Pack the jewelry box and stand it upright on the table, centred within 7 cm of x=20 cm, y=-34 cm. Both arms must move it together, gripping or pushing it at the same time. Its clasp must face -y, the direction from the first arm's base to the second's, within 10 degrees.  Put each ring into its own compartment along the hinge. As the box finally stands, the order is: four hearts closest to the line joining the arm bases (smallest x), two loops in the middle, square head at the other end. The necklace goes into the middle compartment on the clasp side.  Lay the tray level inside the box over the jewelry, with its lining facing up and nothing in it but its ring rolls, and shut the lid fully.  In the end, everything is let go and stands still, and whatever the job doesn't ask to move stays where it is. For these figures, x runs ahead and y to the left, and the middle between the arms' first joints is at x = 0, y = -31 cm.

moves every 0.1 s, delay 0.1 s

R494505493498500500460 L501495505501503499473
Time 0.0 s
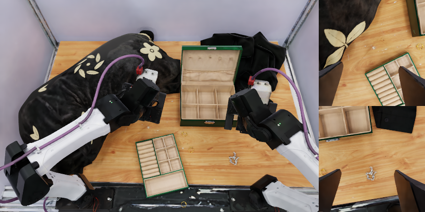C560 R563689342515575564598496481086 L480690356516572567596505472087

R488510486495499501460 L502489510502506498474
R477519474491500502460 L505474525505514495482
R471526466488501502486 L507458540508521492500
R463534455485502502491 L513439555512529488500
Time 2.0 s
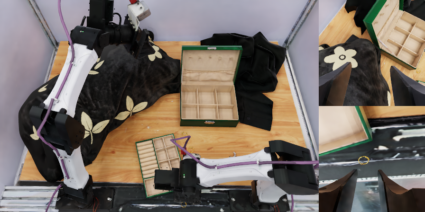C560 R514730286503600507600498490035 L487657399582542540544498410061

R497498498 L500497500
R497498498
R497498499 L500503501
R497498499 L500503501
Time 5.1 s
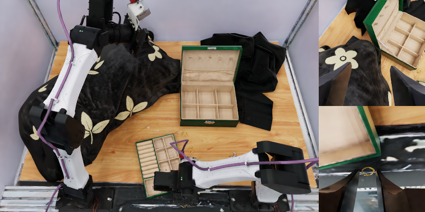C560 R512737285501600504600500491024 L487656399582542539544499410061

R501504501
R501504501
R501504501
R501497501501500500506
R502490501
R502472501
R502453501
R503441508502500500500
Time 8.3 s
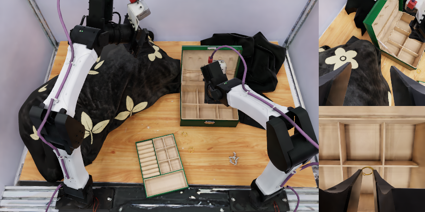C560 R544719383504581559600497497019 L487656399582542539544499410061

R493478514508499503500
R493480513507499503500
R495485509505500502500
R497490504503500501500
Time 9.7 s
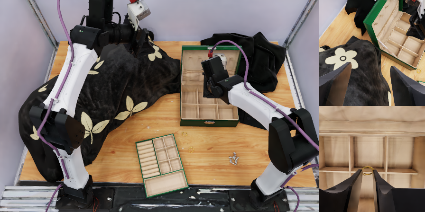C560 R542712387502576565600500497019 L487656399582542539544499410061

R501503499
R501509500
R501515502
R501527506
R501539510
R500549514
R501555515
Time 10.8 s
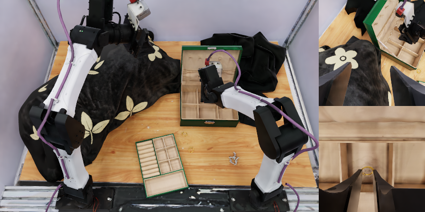C560 R542728391503576564600499497019 L487656399582542539544499410061

R501520505
R502519501
R502517499
R503516498497499500500
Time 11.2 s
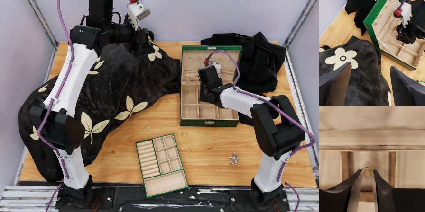C560 R541730394502575566600500497019 L487656399582542539544499410061

R503515498497499500514
R503516498497499500507
R502514497497499499500
R500510498
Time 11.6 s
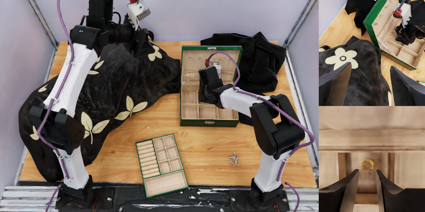C560 R542732394502575566600500496028 L487656399582542539544499410061

R499503499
hold
hold
R499492498
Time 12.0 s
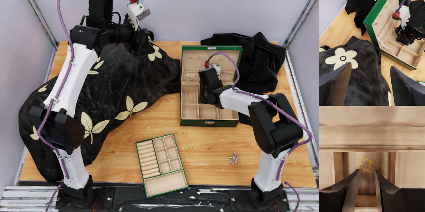C560 R542734393502576564600499497026 L487656399582542539544499410061

R499484495
R499466489
R499448483
R499430480
R495419481502501501500
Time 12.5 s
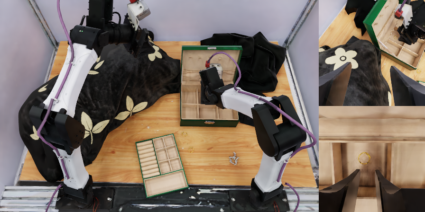C560 R543729390503578563600499498026 L487656399582542539544499410061

R490429478500501501500
R488446472496502500500
R479468454491502499500
R470479440487502498500
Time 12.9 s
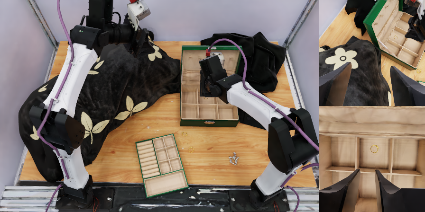C560 R538710386499577564600501500026 L487656399582542539544499410061

R461487429486502498500
R458489425486503499500
R467501434489505499500
R476513445491506499500
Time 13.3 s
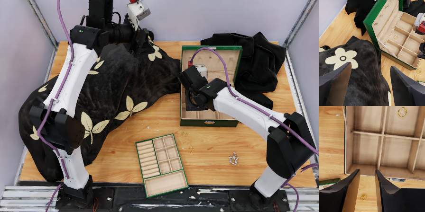C560 R523710367496585552600500506026 L487656399582542539544499410061

R489531463494508499508
R497549474495508498508
R502548485497507497506
R497538494500505499500
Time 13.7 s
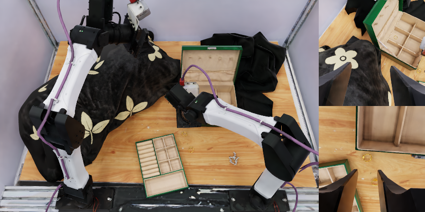C560 R518720354498590544600500504034 L487656399582542539544499410061

R494516501503504501500
R495503504505504502500
R497497503504503501500
R500498501503503499500
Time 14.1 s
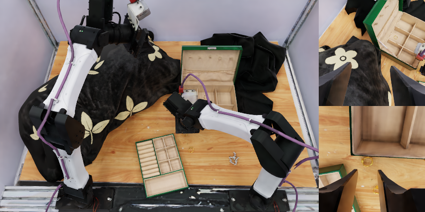C560 R517728353498590544600501502034 L487656399582542539544499410061

R502498499502503498500
R503499498501503498500
R504499498501502498500
R504499499
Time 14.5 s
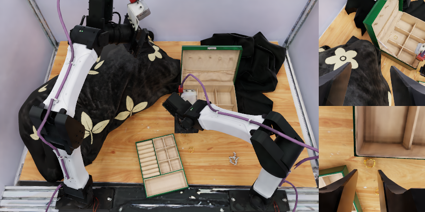C560 R516727353498589545600501501034 L487656399582542539544499410061

R504499499
R504499498
R503500498
R502499498
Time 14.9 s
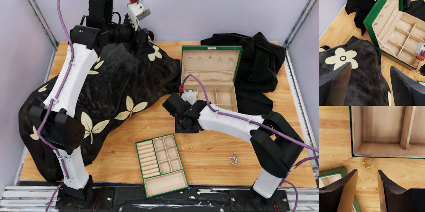C560 R517727353500589546600500500034 L487656399582542539544499410061

hold
hold
hold
hold
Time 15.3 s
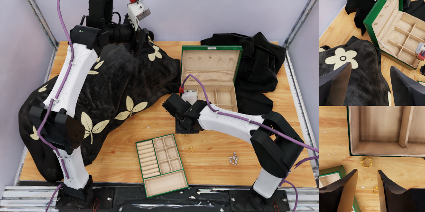C560 R517727353501589545600499500034 L487656399582542539544499410061

hold
R498506500
R498513500
R497519500
R494523502
R492518504
R493514505
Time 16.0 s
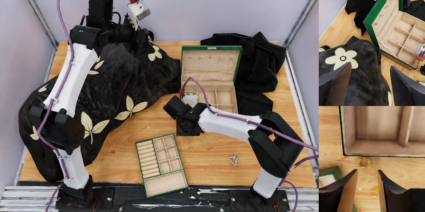C560 R518731352501590545600498500034 L487656399582542539544499410061

R494508505
R494505504
R496506503
R496506503
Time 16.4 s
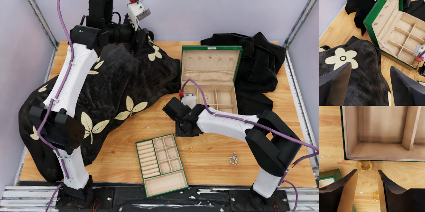C560 R517733352501589545600499500034 L487656399582542539544499410061

R497509502
R498511501
R499512501
R499511501
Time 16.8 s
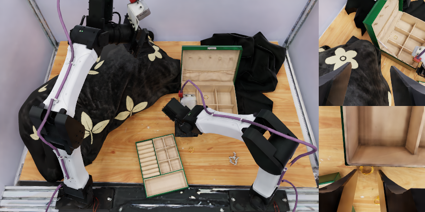C560 R517735353501589545600499500034 L487656399582542539544499410061

R498507501
R498505501
R499505501
R500505500
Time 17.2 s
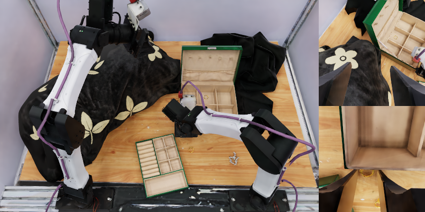C560 R516736353500589546600500500034 L487656399582542539544499410061

R500505500500500499481
R500505499500500499481
R500505499499500499486
R500505498499500500495
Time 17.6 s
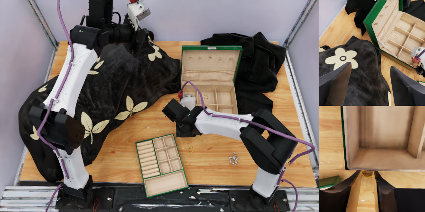C560 R516736354500588547600499500021 L487656399582542539544499410061

R500505498499500500495
R500505498499500500495
R499498497499500500505
R498491496
R497470494
R495450492
R500429498
R506413505502501501500
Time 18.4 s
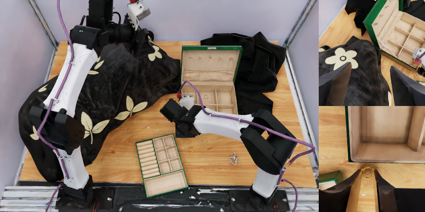C560 R515733352502589545600498501021 L487656399582542539544499410061

R522417511504503501500
R535429514504505499500
R557451526505508497500
R568464536507509496500
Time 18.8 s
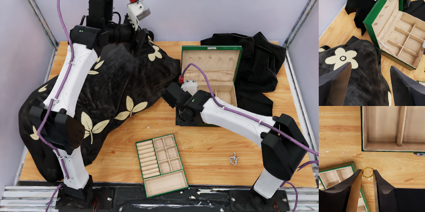C560 R517713357500588548600501497021 L487656399582542539544499410061

R574471545511509496500
R575475547513508496500
R571480549515507497500
R567482552516507497500
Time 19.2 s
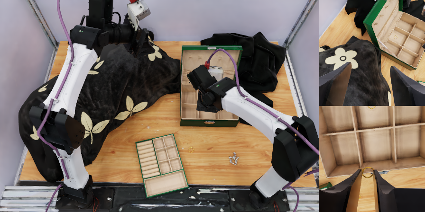C560 R539710369510585551599498483021 L487656399582542539544499410061

R556489547515505498500
R544494541514503499500
R527498530512500499500
R516501523510498500500
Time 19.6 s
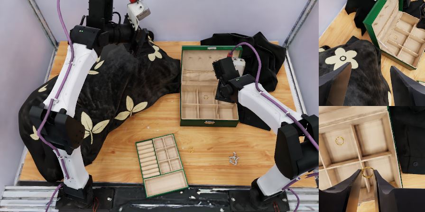C560 R557712381518580558596498473021 L487656399582542539544499410061

R507498517507497500500
R503493512506498501500
R501489510505498501500
R501488507504498501500
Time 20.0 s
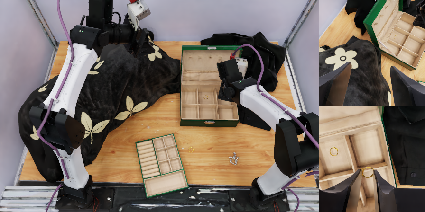C560 R559715385519577561596498473021 L487656399582542539544499410061

R501489505503498501500
R502489504503498501500
R501490503
R501490503
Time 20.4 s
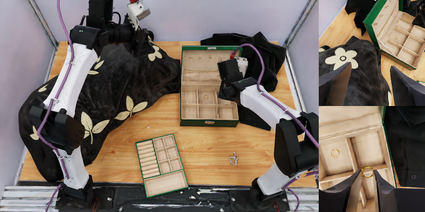C560 R560715386518577562597498474021 L487656399582542539544499410061

R500490502
R499491502
R499491501
R500494501
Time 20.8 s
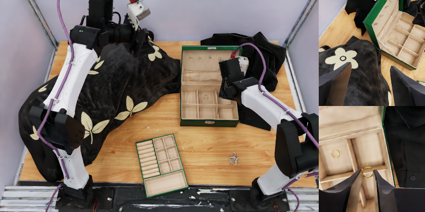C560 R560714386517576563597499475021 L487656399582542539544499410061

R500497501
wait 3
R500505503
R501511505
R502523509
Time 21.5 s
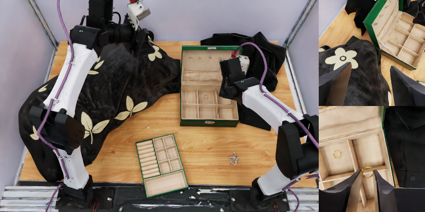C560 R560712386516575564597500475021 L487656399582542539544499410061

R503537511
R503551511497500498500
R503557510495500498500
R502547509497499498500
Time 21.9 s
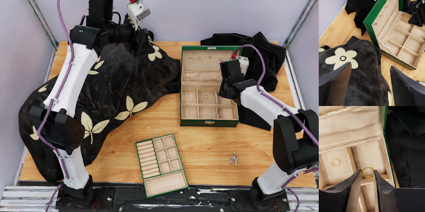C560 R561719390517574565597501474021 L487656399582542539544499410061

R502536509
R502527506
R501525504
R501522500
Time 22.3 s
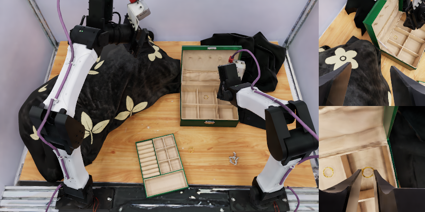C560 R561727393517574565597500474021 L487656399582542539544499410061

R501520497496500499500
R501517495496500499500
R502517495496500499500
R502516495496500499514
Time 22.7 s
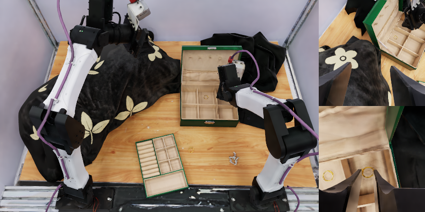C560 R561728394517573566597501475021 L487656399582542539544499410061

R502517494496500499507
R501516494496500499505
R501511494497500499500
R500504498
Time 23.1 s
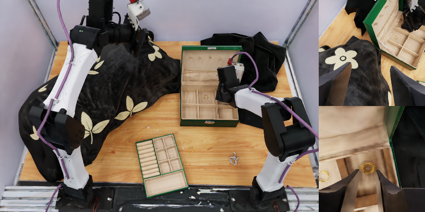C560 R561732393517575564597499474028 L487656399582542539544499410061

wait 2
R499492498
R499486496
R497469490
R496453485
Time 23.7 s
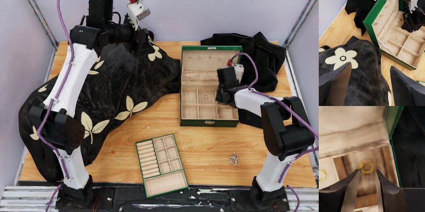C560 R562733392518576563597499474028 L487656399582542539544499410061

R495439482
R493433483502500501500
R495447474497503502500
R499466462492505503500
